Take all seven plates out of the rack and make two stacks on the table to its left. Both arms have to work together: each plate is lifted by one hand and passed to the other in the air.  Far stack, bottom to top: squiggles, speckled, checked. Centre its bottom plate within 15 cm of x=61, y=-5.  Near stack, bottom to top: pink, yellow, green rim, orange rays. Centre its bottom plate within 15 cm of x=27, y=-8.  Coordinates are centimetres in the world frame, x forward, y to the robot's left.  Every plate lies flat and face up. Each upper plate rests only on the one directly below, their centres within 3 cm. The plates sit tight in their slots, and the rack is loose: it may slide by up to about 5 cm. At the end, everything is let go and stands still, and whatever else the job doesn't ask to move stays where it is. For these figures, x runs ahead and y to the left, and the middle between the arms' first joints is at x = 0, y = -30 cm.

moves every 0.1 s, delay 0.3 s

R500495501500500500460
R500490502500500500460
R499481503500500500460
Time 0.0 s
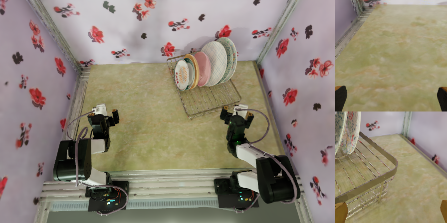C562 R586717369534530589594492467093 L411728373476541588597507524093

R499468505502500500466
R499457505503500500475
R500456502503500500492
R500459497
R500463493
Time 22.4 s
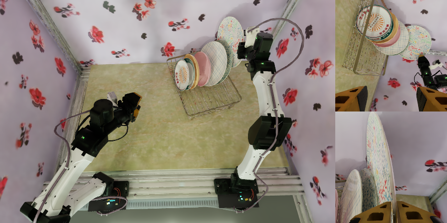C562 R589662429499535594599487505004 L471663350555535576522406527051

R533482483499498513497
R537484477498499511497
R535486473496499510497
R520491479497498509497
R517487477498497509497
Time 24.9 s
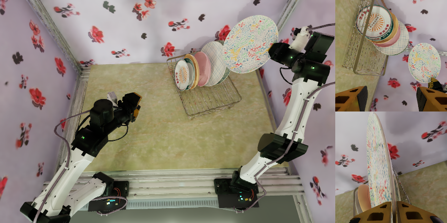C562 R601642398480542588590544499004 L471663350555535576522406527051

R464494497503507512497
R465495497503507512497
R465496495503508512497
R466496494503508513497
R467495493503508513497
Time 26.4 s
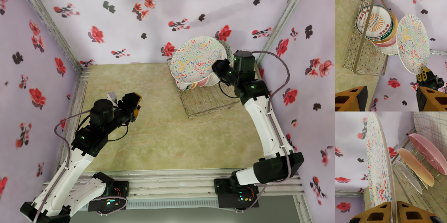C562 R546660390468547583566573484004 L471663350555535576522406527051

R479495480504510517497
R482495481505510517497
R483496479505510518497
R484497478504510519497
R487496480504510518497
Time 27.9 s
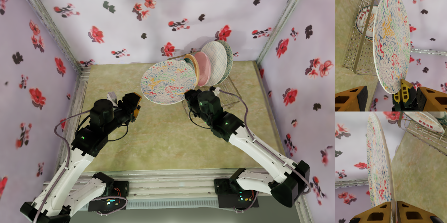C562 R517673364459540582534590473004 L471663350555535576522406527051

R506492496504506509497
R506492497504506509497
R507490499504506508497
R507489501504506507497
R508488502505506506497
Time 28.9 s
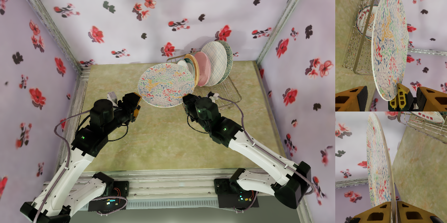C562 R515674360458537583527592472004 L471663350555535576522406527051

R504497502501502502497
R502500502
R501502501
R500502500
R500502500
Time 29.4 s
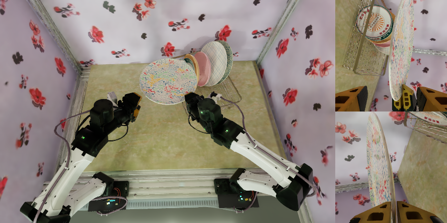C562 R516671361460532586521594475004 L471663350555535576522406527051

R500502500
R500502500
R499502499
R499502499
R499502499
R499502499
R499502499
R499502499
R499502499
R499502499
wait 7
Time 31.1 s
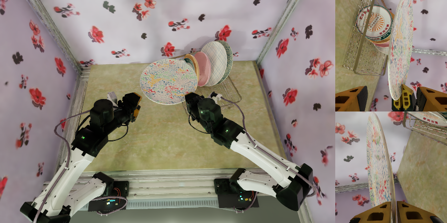C562 R516671361460532586521594474004 L471663350555535576522406527051

L504504504499503499500
L508509507499506498500
L513512511498508498500
L516515516498508498500
L516511516499507498500
L514507515501505498500
L512503515502503499500
L511502515
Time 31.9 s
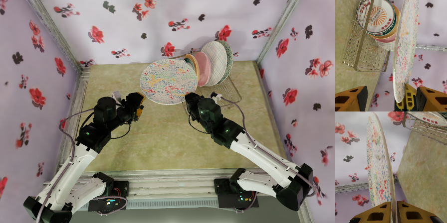C562 R517671361460533586522594474004 L474667353560536572522407528051

L509502511
L508501510
L508500509
L509501510
L508501509
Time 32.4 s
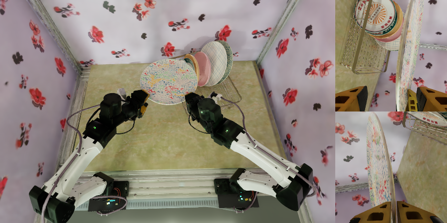C562 R517671361460533586522594474004 L477670357562535570522407528051

L507500509
L507499510
L506499509
L505498508
L503496506
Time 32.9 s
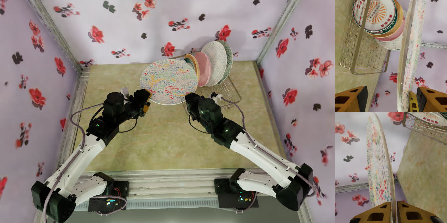C562 R517671361460533586522594474004 L480671359563535570523407527051

L503496506
L502496505
L502497505
L502496504
L501494503
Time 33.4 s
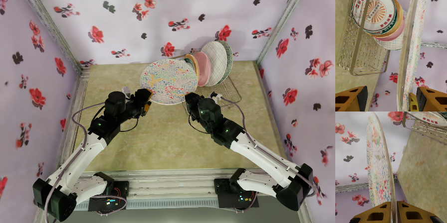C562 R517671361460533586522594474004 L481672360563535569523406527051

L501493502
L500493502
L500495501
hold
hold
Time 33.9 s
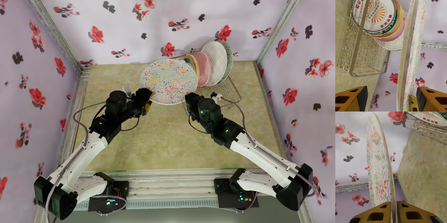C562 R517671361460533586522594474004 L481672361563535570523406527051

hold
hold
L500501500499500500460
L500501500499500500460
L500501500499500500469
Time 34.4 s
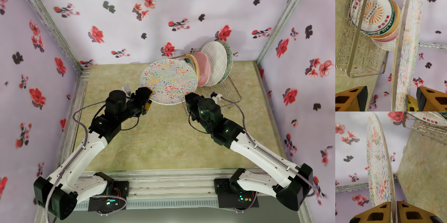C562 R517671361460533586522594474004 L481671361563534570522406526051

L499502499499500500488
L499502499
hold
hold
hold
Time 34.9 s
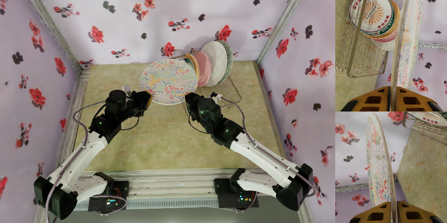C562 R517671361460533586521594474004 L481670361563534570522406526004

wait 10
R503496491500500500517
R507492482500500500517
R516489472500500499513
R524488464 L501496501
R525491468500501497500 L501497502
R533500484500502493500 L495503510503497501496
R539519501497502485500 L491504520504494500496
R536530512495501479500 L485510530503491499496
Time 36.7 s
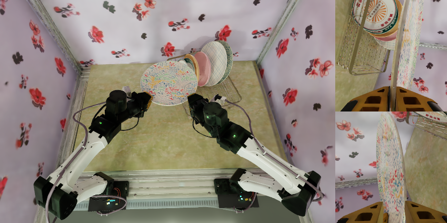C562 R519664353457528586518596478020 L481672360563537569522407530004

R530532513494498478500 L480513538504488499496
R518531509494494479500 L478510539505487498496
R513527511494493479500 L478506537507487497496
R510524515495493479500 L477503537508488497496
R509523519495493479500 L475503538508487496496
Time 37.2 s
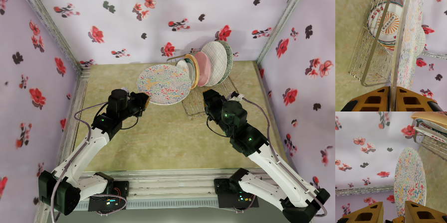C562 R533659356464524590521596483020 L476682366555544571524410537004

R506525512494494483500 L481498531508490496496
R506524514495494483500 L479500529508490496496
R507522517495493483500 L477501528508489496496
R510520524496494482500 L472505531507487496496
R507520518496495484500 L478501527507489496496
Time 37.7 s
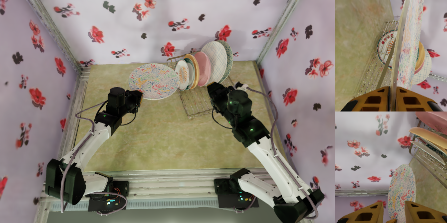C562 R539660364466527590535593485020 L467691376543547577522412542004

R506521517496494485500 L477503526507489496496
R509519520497494485500 L475503525507489496496
R514517526498494484500 L470507528507488496496
R510517520497495486500 L475504524507489496496
R510516519498494486500 L476507522507490497496
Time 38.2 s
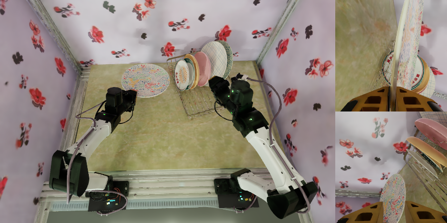C562 R543661373467531589548587488020 L457699383533548581518412545004

R513516521498494486500 L477508522508490496496
R519516526499494485500 L472512525508490496496
R514518520498495487500 L476507522508491497496
R515520520498494487500 L478508520508492497496
R519519522498493486500 L480509519509493497496
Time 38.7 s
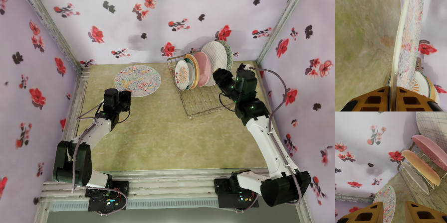C562 R550662383470533590559580491020 L448709389523550584513413548004

R525518527499494486500 L479512521509493497496
R528520527499494485500 L480515518509494497496
R527522525499493485500 L484513516509495497496
R528522525499492485500 L487510515510497497496
R531522524499492485500 L490504515510498497496
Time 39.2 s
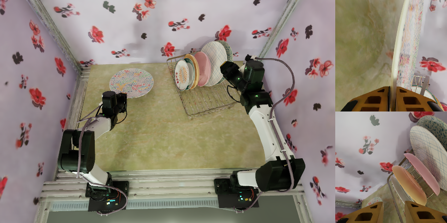C562 R560663394473534590569572494020 L439721393516552584510414551004

R532523523499492486500 L492500514511498497496
R532524521499492486500 L494498512510499497496
R519522513498493490500 L497494510510500497496
R519525512498493489500 L497493509509500497496
R522527513498492488500 L497493508509500497496
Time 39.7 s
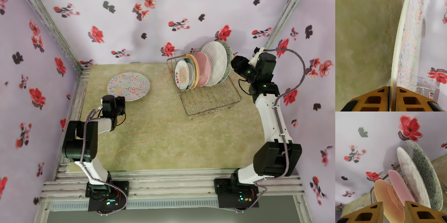C562 R575666405476534591580560499020 L434731395512552585508414551004

R528528517499493488500 L498494508508501497496
R524537518498493486500 L499493507507501497496
R511541516498492486500 L500492506507501498496
R500540514498491487500 L501490506507501498496
R494536510499491489500 L501490506507501498496
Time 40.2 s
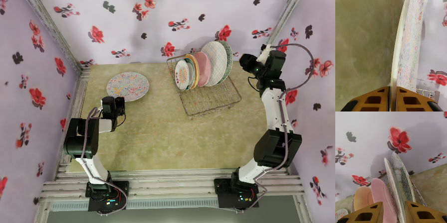C562 R587669412477533591587550504020 L433733396511550586507413549004

R491535507498492491500 L501490506507501498496
R489536504496493493500 L501491506507501498496
R487542502494494495500 L501491505506501498496
R486546501492494496500 L500491505505501498496
R488546500491495497500 L500492504504500498496
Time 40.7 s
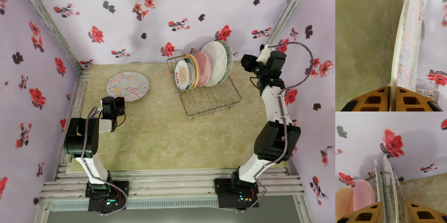C562 R590673417477531592593536511020 L433733396512549587507413548004

R490544500491496497500 L500494503
R489544500491496497500 L500497501
R489545500491496497500 L500500500
R490545499490496498500
R492544498490497499500 L500502499
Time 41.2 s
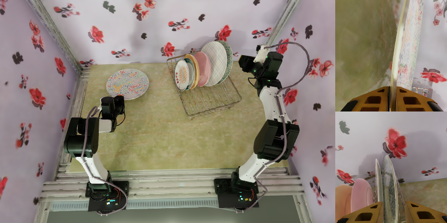C562 R588675418476529592594531515020 L433730397513544589507410543004

R494541497490498499500 L500502499
R494540497490498500500 L500502499
R494540497490498500500 L500502499
R494540497490498500500 L500502499
R494536497490498500500
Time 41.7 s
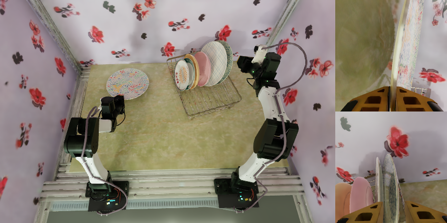C562 R587676419475529592594529517020 L433730397513543589505410543004

R496524498493499500500
R498511497496499500500
R499504497
R500503497
R500501498
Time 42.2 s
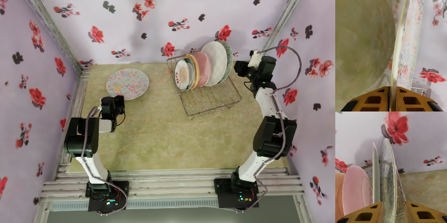C562 R585685419473535590594530516020 L433730397513544589505410543004

hold
hold
R500498499
R500497500
R500497500
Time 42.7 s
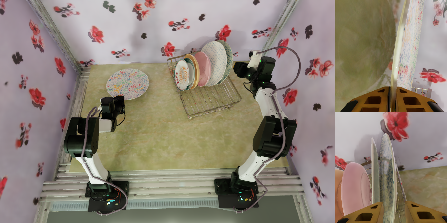C562 R585687418473537589594530516020 L433730397513544589505410543004

R500497500
R500497500
R500497500
R500497500
R500497500
R500497500
R500498500
R500498500
R500499503499499500500
R499500505497498500500
R499501507496497499500
R500501510496496499500
R500506511494495498500
R500510511493495499500
R500510508494496499500
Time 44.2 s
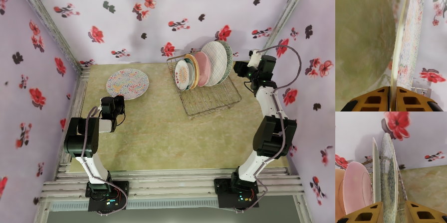C562 R585686418472539588594531517020 L433730397513544589505410543004

R500510507494497499500
R499510508494496499500
R500508510494496498500
R501508508495497499500
R500510507495497499500
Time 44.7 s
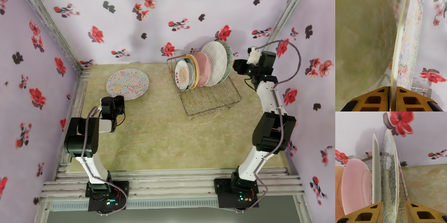C562 R584687421468544584593531520020 L433731397513544589505410544004

R499511507495497499500
R499510510496498499500
R498510510496498499500
R497509508497498500500
R496508509
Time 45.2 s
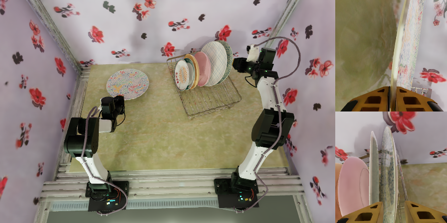C562 R584688424466548581593530521020 L433731397513544589505410544004

R494509509
R494509511
R494508509
R495507510
R495506511
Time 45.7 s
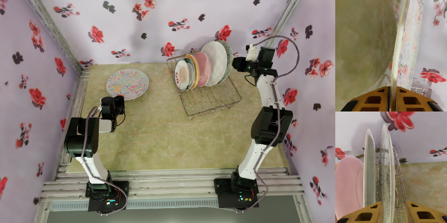C562 R584690426466550580593531521020 L433731397513544589505410544004

R495506513
R495506512
R496506512 L500502500
R498506513 L500504500
R498506514 L500505501
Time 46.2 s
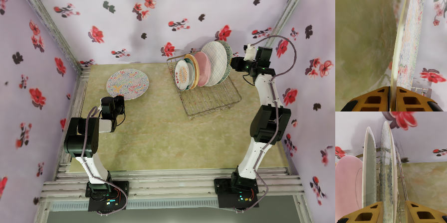C562 R582692427464550579592531522020 L433731397513544589505410544004

R499507512 L500503501
R498507512 L500502502
R498507513 L500501502
R499505513 L500499503
R499504511 L500498504504500500496
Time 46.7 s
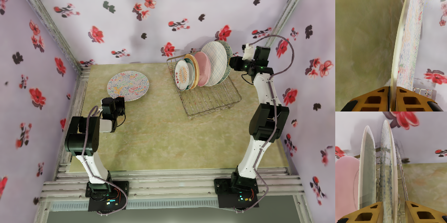C562 R581694430464550578592531523020 L433734396513546588505411546004

R500503509 L500497505504500500496
R500502508 L500495505504500500496
R500502508 L500497504504500500496
R500502508 L500500504504500500496
R500503507 L500500504504500500496
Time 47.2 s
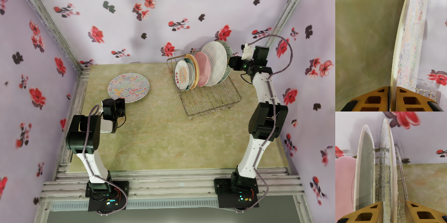C562 R581695431463551578592531523020 L433737396513547587505412547004

R501503504 L500502503
R502501503 L501504502
R502500502 L500503501
R501499502 L500505500
R501498501 L500507500
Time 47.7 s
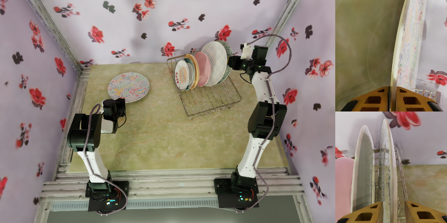C562 R580696433463551578592531523020 L433738397513546588505411545004

R501498501 L500507500
R501498501 L500509499
L500511498
L500510498
L500512497
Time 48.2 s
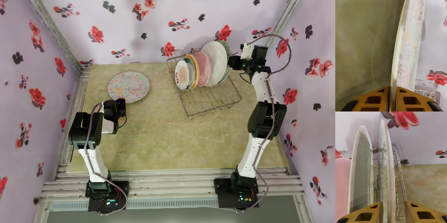C562 R581696433464551578593531522020 L433739398513543589505410543004

L500515496497500500496
L500514496497500500496
L500516495496500500496
L500518495495500500496
L500518495495500500496
